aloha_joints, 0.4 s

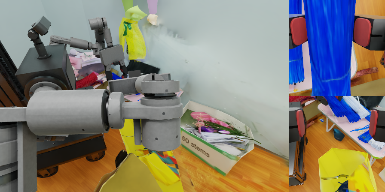R joints 60 40 101 57 8 100 -96, 364 -298 748, 10 83 -55, 99 -13 0, 106. L joints -159 -88 138 -106 -72 123 -18, 385 182 443, 5 -17 -98, -95 -30 0, 45. Camera 226 -847 1138, 27 72 -64, 94 -35 0
[-2.767, -1.533, 2.417, -1.854, -1.248, 2.154, -0.314, 0.42, 1.055, 0.693, 1.771, 0.988, 0.131, 1.749, -1.677, 1.00]

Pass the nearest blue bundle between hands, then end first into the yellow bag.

[-2.783, -1.544, 2.403, -1.840, -1.262, 2.157, -0.310, 0.33, 1.055, 0.693, 1.771, 0.988, 0.131, 1.749, -1.677, 1.00]
